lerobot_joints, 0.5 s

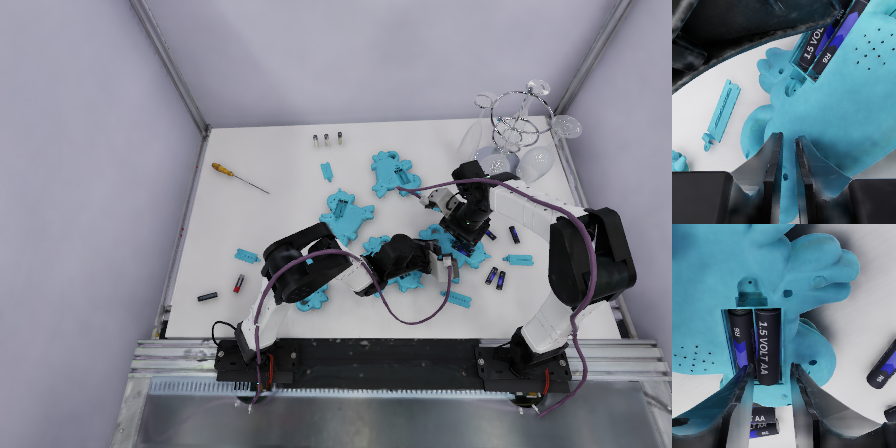R joints 18 99 65 -48 -3 -34, 288 -214 47, 9 11 -99, 80 -60 1, 22. L joints -60 120 51 53 3 47, 283 -134 46, 45 -84 -30, -71 -14 -69, 8. Camera -152 50 934, 48 8 -87, 4 -100 -6
{"right_j1.pos": 18.4, "right_j2.pos": 98.9, "right_j3.pos": 64.6, "right_j4.pos": -47.8, "right_j5.pos": -3.4, "right_j6.pos": -33.9, "right_grip.pos": 25, "left_j1.pos": -59.5, "left_j2.pos": 120.2, "left_j3.pos": 50.5, "left_j4.pos": 52.5, "left_j5.pos": 2.5, "left_j6.pos": 47.2, "left_grip.pos": 9}

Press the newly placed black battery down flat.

{"right_j1.pos": 18.3, "right_j2.pos": 95.6, "right_j3.pos": 64.8, "right_j4.pos": -48.7, "right_j5.pos": -4.3, "right_j6.pos": -33.8, "right_grip.pos": 24, "left_j1.pos": -59.3, "left_j2.pos": 120.8, "left_j3.pos": 49.7, "left_j4.pos": 48.5, "left_j5.pos": 2.6, "left_j6.pos": 46.7, "left_grip.pos": 10}
